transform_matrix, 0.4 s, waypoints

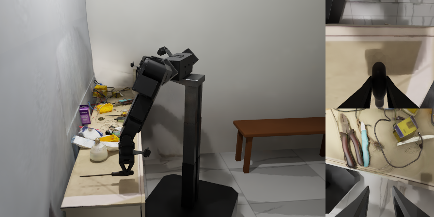R 600 -396 163, 34 30 -89, 67 -74 0, 36. L 82 717 55, 0 7 -100, -49 87 6, 22. Base. Camera -528 1743 787, 37 -86 -34, -92 -39 0
right matrix: 0.663 0.669 0.335 0.600 0.598 -0.743 0.301 -0.396 0.450 0.001 -0.893 0.163; gripper: 0.036
left matrix: -0.870 -0.493 -0.002 0.082 -0.492 0.868 0.069 0.717 -0.032 0.060 -0.998 0.055; gripper: 0.022
base: 0.000 0.000 0.000

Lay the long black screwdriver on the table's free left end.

right matrix: 0.664 0.668 0.336 0.600 0.597 -0.744 0.301 -0.396 0.451 0.001 -0.893 0.163
left matrix: -0.874 -0.486 -0.023 0.075 -0.486 0.872 0.063 0.718 -0.010 0.066 -0.998 0.022; gripper: 0.000
